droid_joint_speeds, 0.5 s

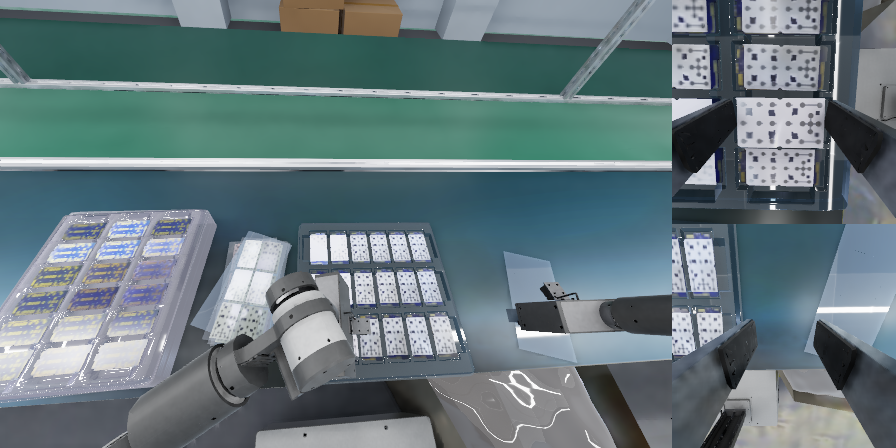R joints 143 -68 39 109 47 -113 -119, 397 -332 115, 25 -1 -97, -1 -100 0, 48. L joints -122 -108 147 -80 -26 94 26, 390 17 45, 2 -32 -95, -100 1 -2, 76. Camera 284 90 620, 55 -9 -83, -6 -100 7

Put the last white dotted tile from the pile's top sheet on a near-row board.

[0.00, 0.00, 0.00, 0.00, 0.00, 0.00, 0.00, 0.44, 0.03, 0.04, 0.02, 0.02, -0.02, -0.10, 0.02, 0.18]
